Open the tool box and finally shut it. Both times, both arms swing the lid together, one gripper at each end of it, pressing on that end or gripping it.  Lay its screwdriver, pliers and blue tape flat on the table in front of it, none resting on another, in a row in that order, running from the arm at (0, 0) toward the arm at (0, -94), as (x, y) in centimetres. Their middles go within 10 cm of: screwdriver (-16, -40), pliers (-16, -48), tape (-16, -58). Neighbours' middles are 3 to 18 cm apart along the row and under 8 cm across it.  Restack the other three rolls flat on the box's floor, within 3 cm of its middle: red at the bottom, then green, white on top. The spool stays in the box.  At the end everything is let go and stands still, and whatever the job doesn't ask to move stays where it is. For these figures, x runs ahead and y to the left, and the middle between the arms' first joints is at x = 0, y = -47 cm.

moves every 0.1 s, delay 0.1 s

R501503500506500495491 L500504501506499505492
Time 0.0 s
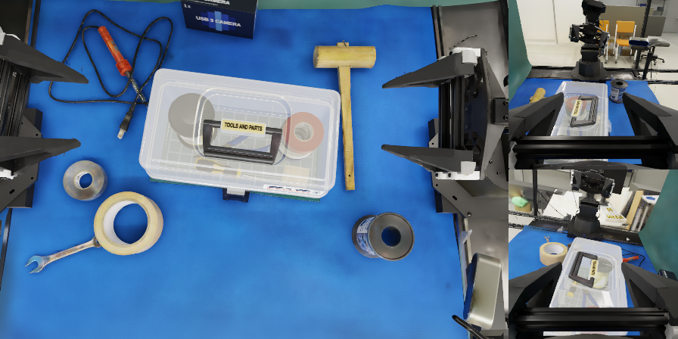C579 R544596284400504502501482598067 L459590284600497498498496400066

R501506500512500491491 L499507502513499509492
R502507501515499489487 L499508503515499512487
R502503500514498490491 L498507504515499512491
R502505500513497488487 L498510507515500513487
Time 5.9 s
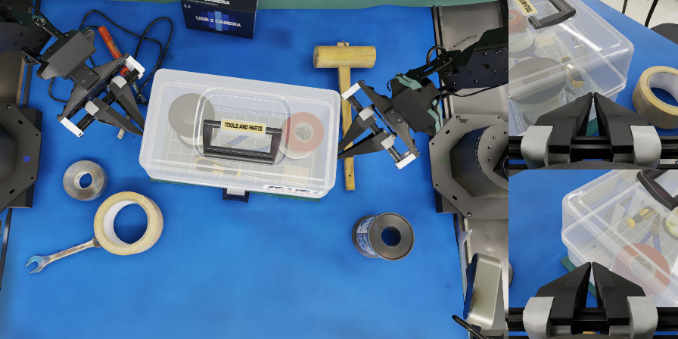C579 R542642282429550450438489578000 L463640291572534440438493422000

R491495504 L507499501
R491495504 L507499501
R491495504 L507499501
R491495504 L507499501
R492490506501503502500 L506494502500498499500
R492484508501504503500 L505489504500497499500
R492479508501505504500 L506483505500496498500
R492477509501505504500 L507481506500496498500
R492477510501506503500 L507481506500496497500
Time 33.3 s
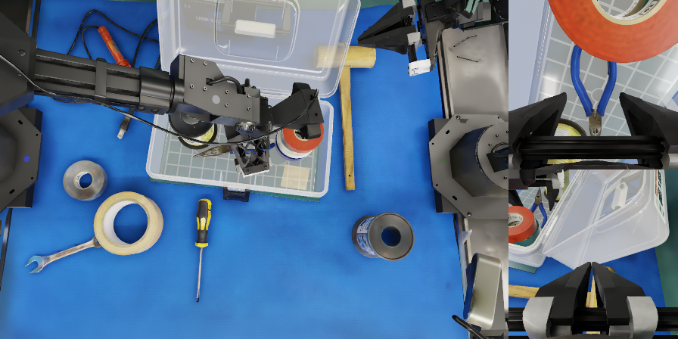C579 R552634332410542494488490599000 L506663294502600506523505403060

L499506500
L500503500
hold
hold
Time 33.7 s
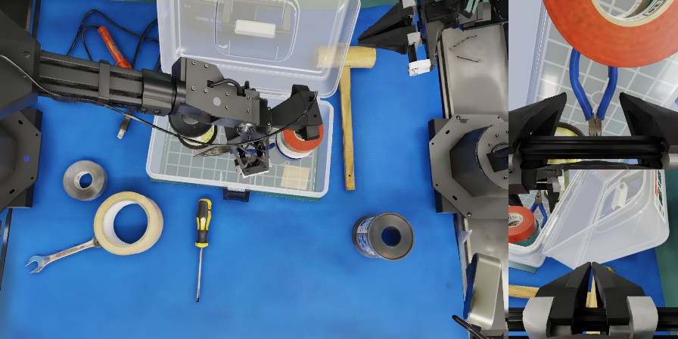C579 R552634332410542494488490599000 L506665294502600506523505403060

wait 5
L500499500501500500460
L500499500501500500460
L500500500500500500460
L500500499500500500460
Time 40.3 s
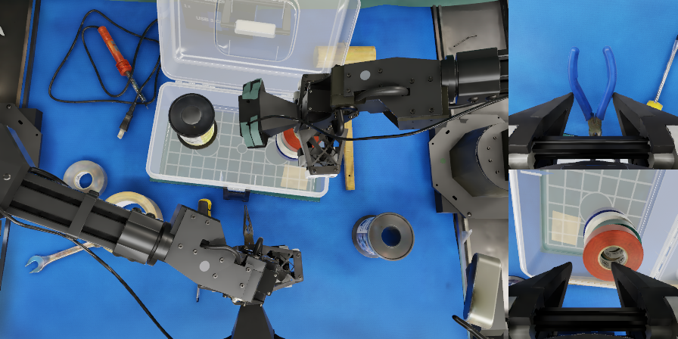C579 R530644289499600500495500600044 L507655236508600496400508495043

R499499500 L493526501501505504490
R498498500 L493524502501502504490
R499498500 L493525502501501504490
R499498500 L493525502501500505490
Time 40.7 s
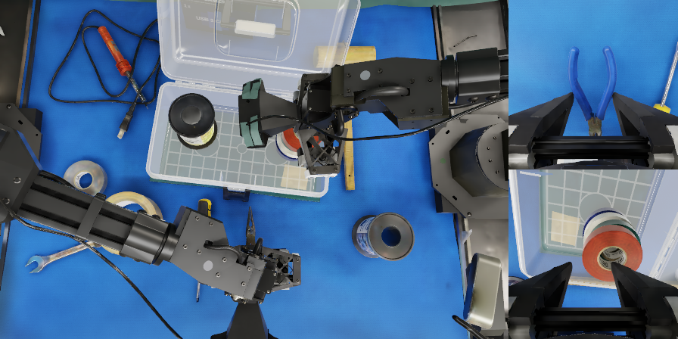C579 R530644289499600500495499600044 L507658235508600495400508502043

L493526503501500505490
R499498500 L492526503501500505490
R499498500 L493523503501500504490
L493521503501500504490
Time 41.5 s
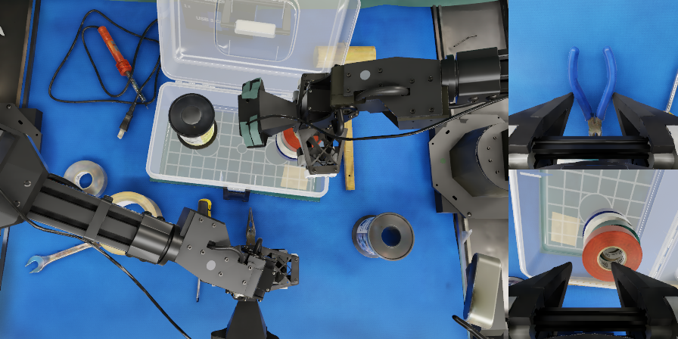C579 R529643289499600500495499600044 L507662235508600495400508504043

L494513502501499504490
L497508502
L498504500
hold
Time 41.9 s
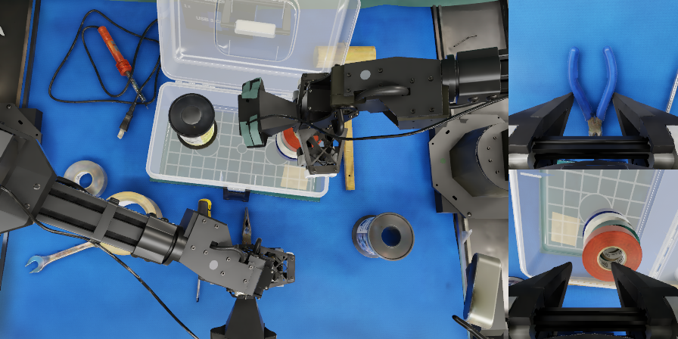C579 R529643289499600500495499600044 L505666236504600496400504503043

hold
R501506499 L500500500500500500524
R502513498 L500500500500500500524
R503520498 L500492501500500500520
R505524498 L500486501
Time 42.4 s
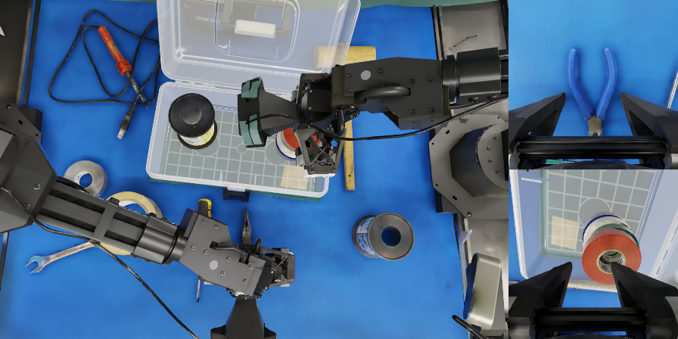C579 R528644289496600501496499600044 L505666236504600497400504503064

R506521498500500497500 L501486501
R506515497500500497500 L503481500
R506511497500500497500 L504478499499500497500
R507511498500499497500 L506475499499500496500
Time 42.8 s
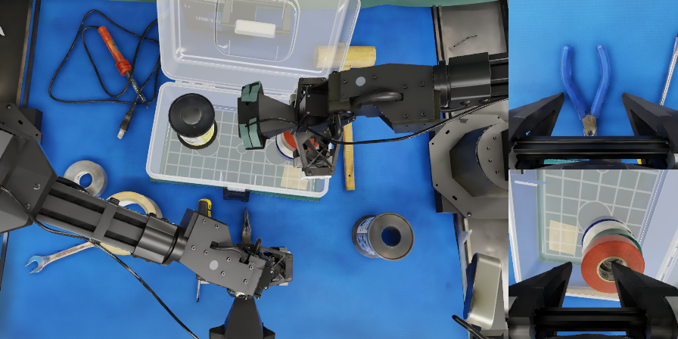C579 R528647289495600501496499600044 L503666236501600498400501503066

R507511498500499496500 L506475499499500496500
R507510498500499496500 L506476499499500496500
R505507498 L505476499499501496500
R504504499 L506475499499501496500
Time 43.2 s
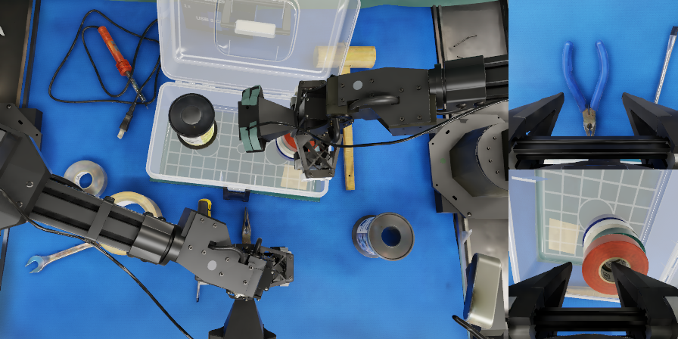C579 R529649288497600501496499600044 L503663237501600498400501503066

R502503500 L506478500499500496500
L506481499499501496500
L505483499499501496500
L506484499499501496500
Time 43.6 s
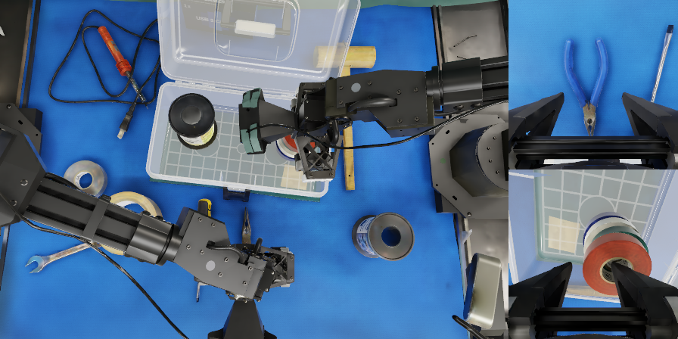C579 R530650288499600501496499600044 L503661237501600498400501503066

L506484500499500496500
L505485499499501497500
L504488499
L502493499
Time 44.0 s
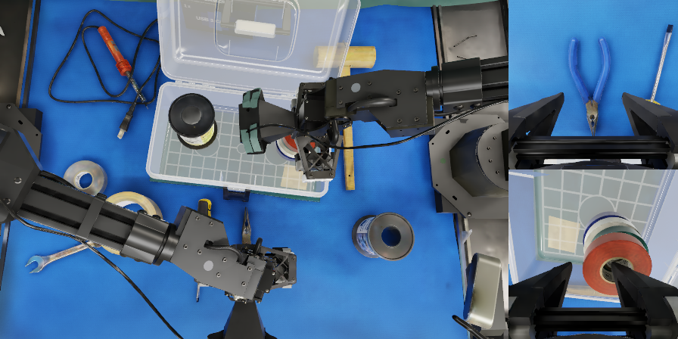C579 R530650288499600501496499600044 L504658236503600497400503503066

L502497500
hold
hold
hold
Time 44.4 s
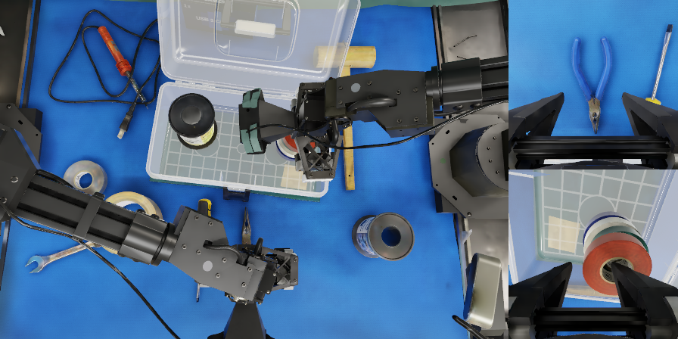C579 R530650288499600501496499600044 L505657236504600497400504503066

hold
R500499500500500501460 L495492501498493499493
R500499500500500501460 L491483501496486498493
R500495500500500500470 L479478502495483499487
R500490500500500500480 L469479503496483500490
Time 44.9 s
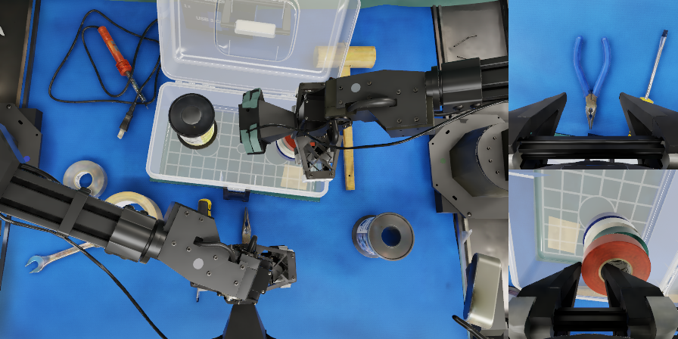C579 R530650288499600501495499600022 L503652236506600494400506494057

R500488500500500501480 L468483504496486500494
R497483500500500502480 L466486502496487500491
R495479500 L462488501496486500491
R495479500 L465490499497488501495
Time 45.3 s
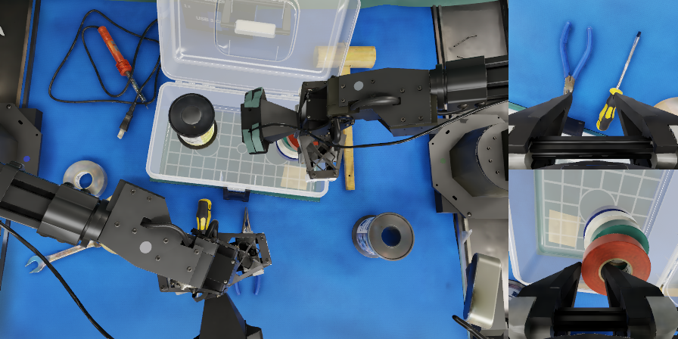C579 R531649288501600501495499600022 L495644238510599491403507477046

R487476500 L464490499497487501490
R480472500 L461491500496486501491
R479474500 L466493500497487501495
R472489500 L467493499497488501490
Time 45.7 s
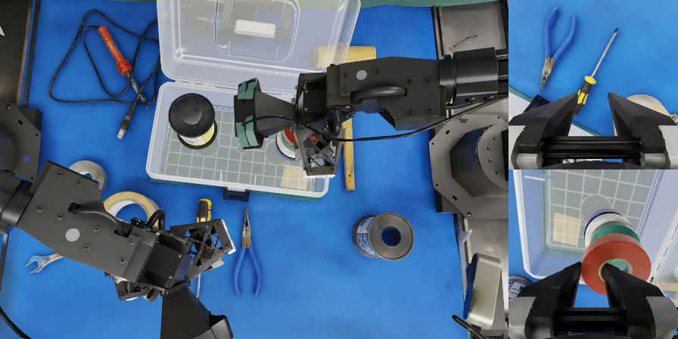C579 R528641288500600501495499600022 L483636239514598487410507457033

R463501500 L464494500497487501490
R463505500 L466495500497488501495
R463509500 L466495500497488501490
R461513499 L464495502497487502491
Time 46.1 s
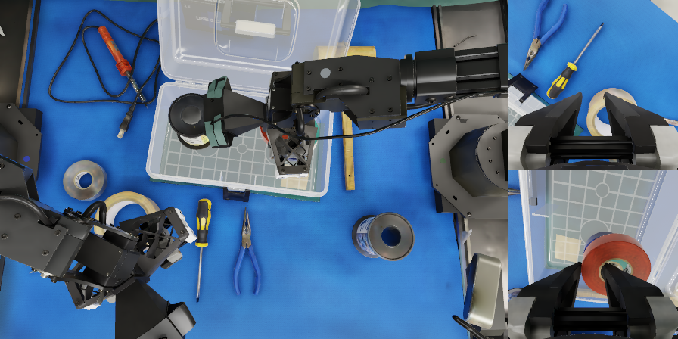C579 R519642288500600501495499600022 L473631239518597485417507444024

R465513499 L467495501498488501495
R471519497 L467497501498488502493
R477522496 L467501501499489502493
R481522496 L470502502499490502500
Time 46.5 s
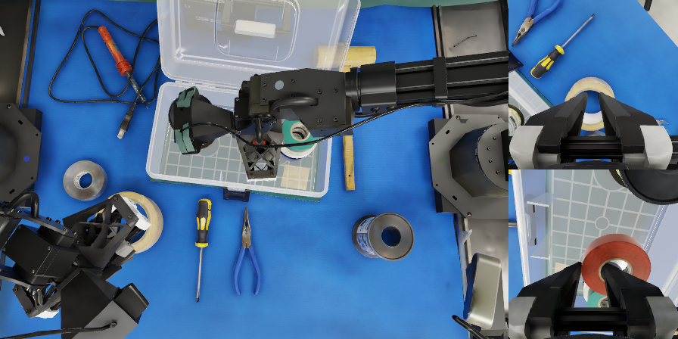C579 R508650288501600501494499600022 L462624240523596483429504429010

R486513497 L479506501500494503500
R490510498500501503490 L486512501501494503494
R492509499500502503490 L490516500501493503494
R494509500 L492517500500493503500
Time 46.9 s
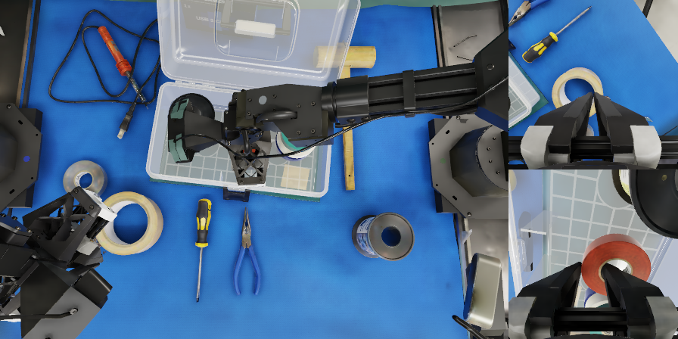C579 R504657287500600501494499600022 L455622241526595482437503422000

R497509500 L493516499500495503500
R499506500 L495516500501496503500
R499505500 L496515499502499503500
R500506500 L497514499502500503500
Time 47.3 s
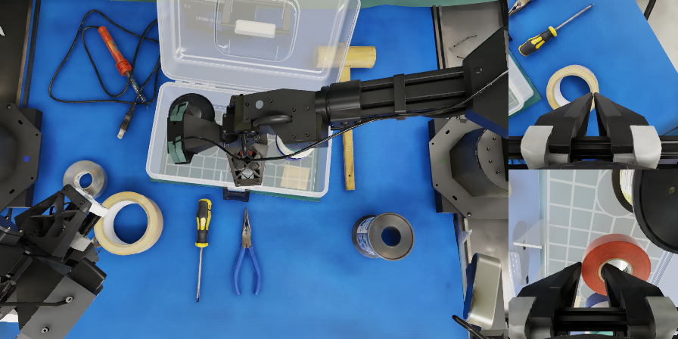C579 R503660287499600501495499600022 L454623241527595482442501419000

R500506500 L498513499502500503500
R500506500 L498513499502500503500
R500506500 L498514499502500503500
R500503500 L498512499502500503500
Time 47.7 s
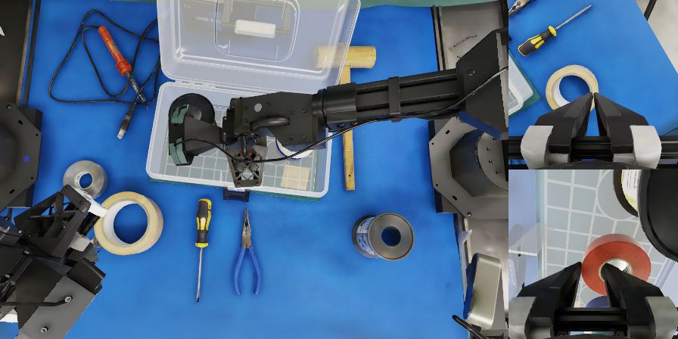C579 R503663287499600501495499600022 L453623241527595482442501418000

L499509500502500502500
R499498500 L500505500
R499498500 L500503500
hold
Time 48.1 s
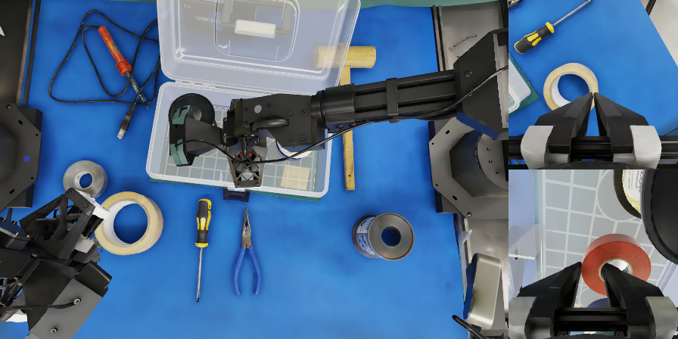C579 R503664287499600501495499600022 L453626241525595484442501418000

hold
hold
R500499500500500500524
R499497500500500500524
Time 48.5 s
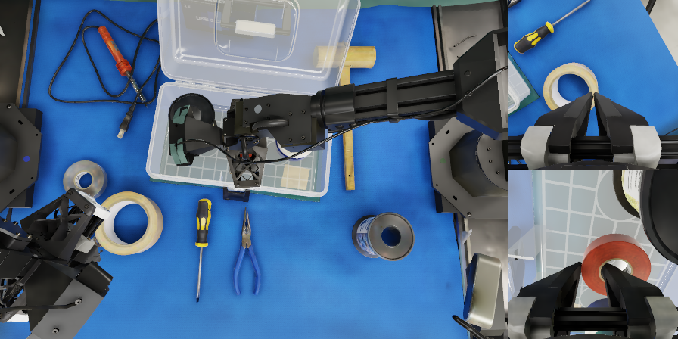C579 R503664287499600501496499600023 L453626241525596484442501418000

R500499500500500500520
hold
hold
R499498500
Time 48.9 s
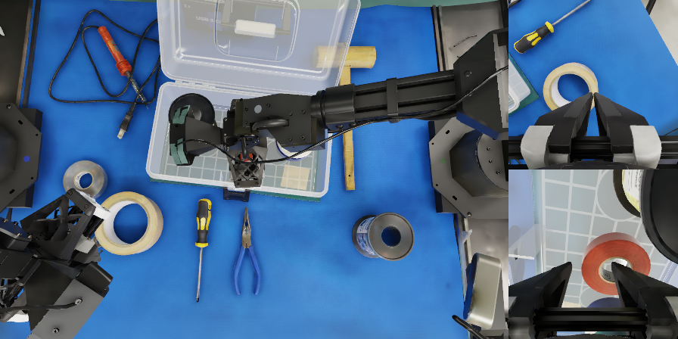C579 R504664287499600501496499600044 L453626241525596484442501418000

hold
R499491500
R499484499
R499474500
R496466499
R503457501
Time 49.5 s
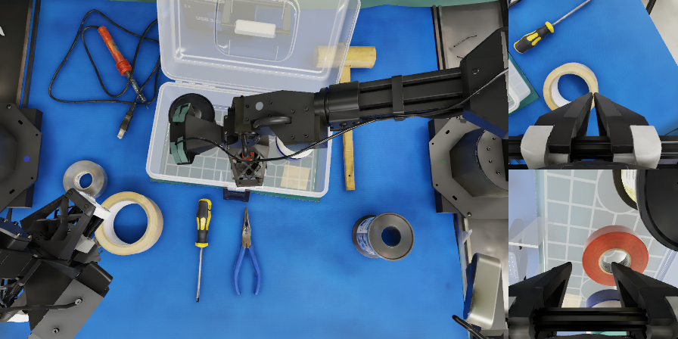C579 R505660287501600501496499600044 L453626241525596484442501418000

R512452501
R525462502500500501500
R536479502
R541491503500500498500
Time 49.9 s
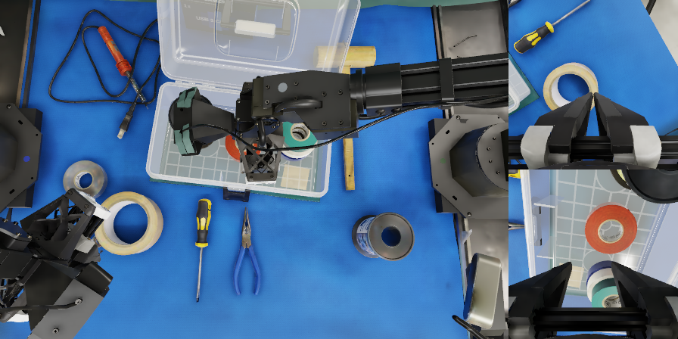C579 R510647287499600501496499600044 L453626241525596484442501418000

R529496503
R526497504
R526498504
R525498504
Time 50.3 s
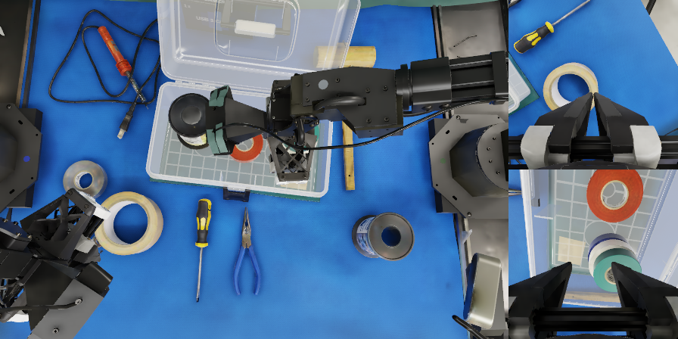C579 R520644287500600501496499600044 L453626241525596484442501418000

R521499505
R518500505
R514500504
R509504504
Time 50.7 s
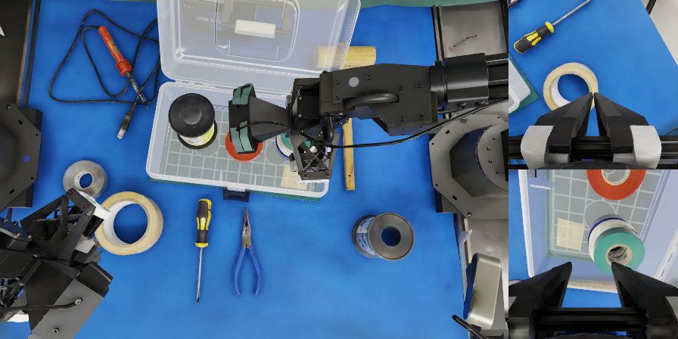C579 R527643287500600501496499600044 L453626241525596484442501418000

R505508504
R503510504
R503512504
R503513504
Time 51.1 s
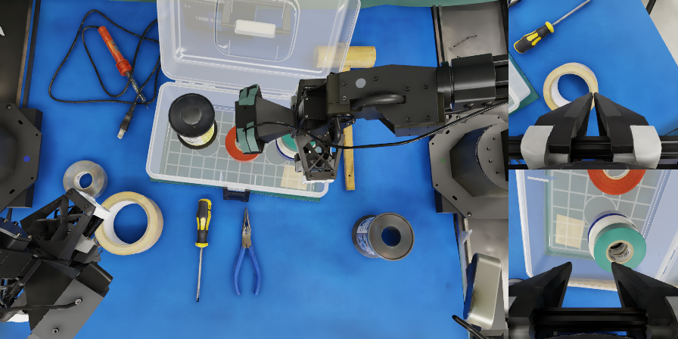C579 R529644287499600501496499600044 L453626241525596484442501418000

R503511504
R503509503
R503508503500500497500
R503508504500500497500
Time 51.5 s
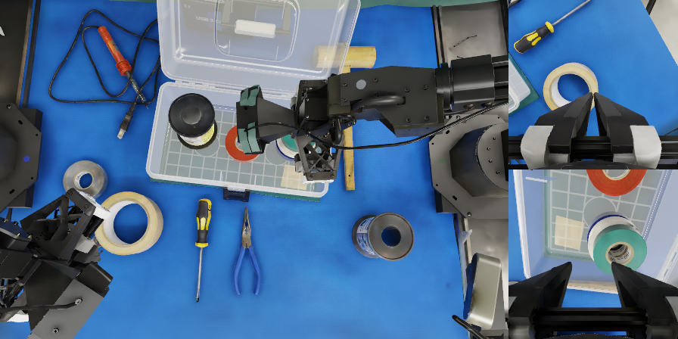C579 R529645287498600501496499600044 L453626241525596484442501418000

R503508503500500497500
R503508503
R502505503
R501503502
R501502501
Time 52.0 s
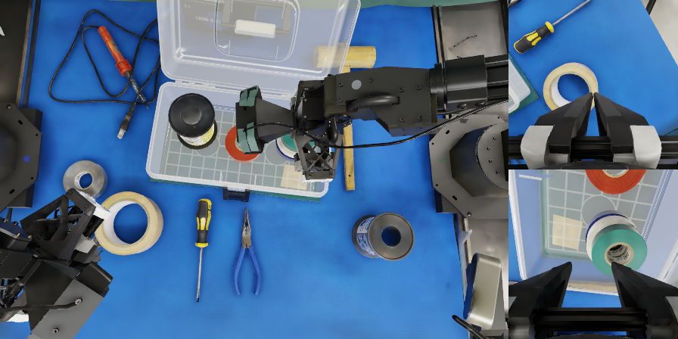C579 R529647288500600501496499600044 L453626241525596484442501418000

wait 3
R499501502
R500503503
R500505504
R500506505
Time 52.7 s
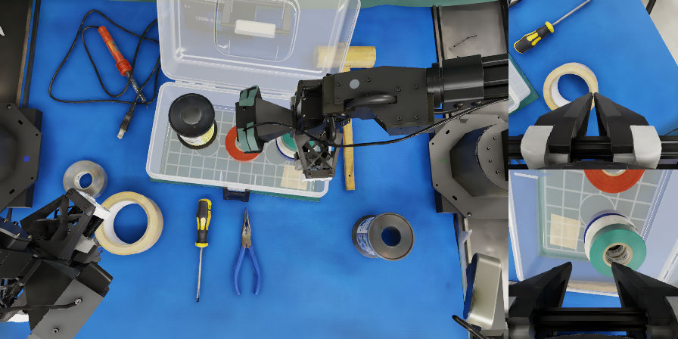C579 R529648288501600501496499600044 L453626241525596484442501418000

R499509503
R499510502
R500510501
R500507501
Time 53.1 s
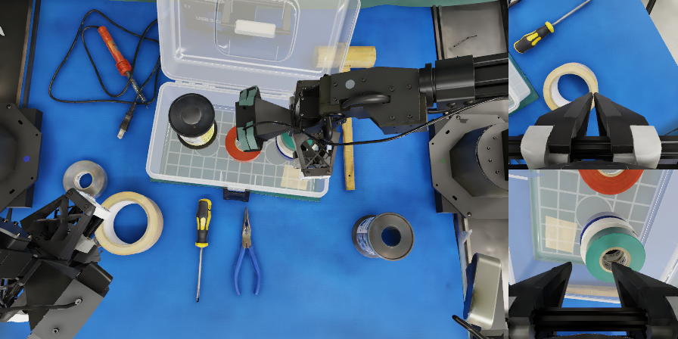C579 R529651289501600501496499600044 L453626241525596484442501418000

R500507501
R500507501
R500508500
R500508500
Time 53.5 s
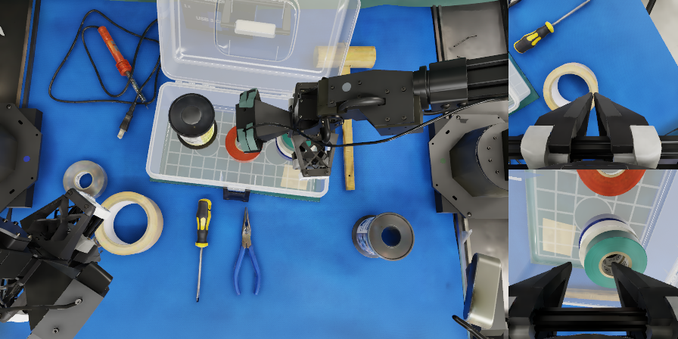C579 R529653290501600501496499600044 L453626241525596484442501418000

R499505500
R499502500
hold
hold
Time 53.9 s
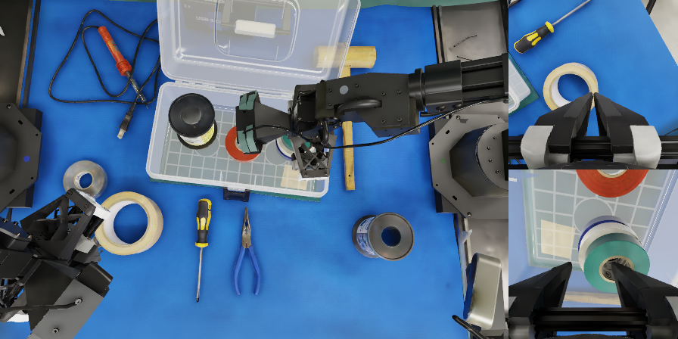C579 R530655290501600501496499600044 L453626241525596484442501418000

hold
R500500500500500500460
R499500500500500500460
R500501500500500500470
R500501500500500500481
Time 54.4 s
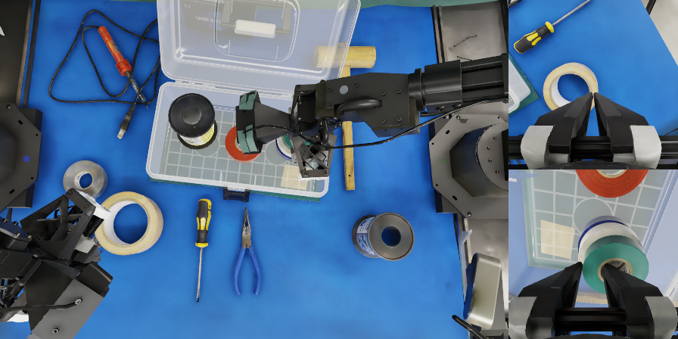C579 R529655290501600501496499600020 L453626241525596484442501418000

R500500500500500500481
R500500500500500500481
R500494500
R500488500
R499482500
R496475500
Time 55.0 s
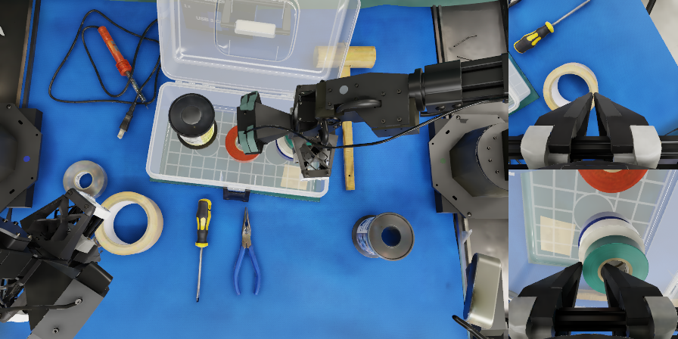C579 R531655290503600501496500600020 L453626241525596484442501418000

R487464499500500504490
R479456499500500504490
R468472497500500504490
R462492496500500503490
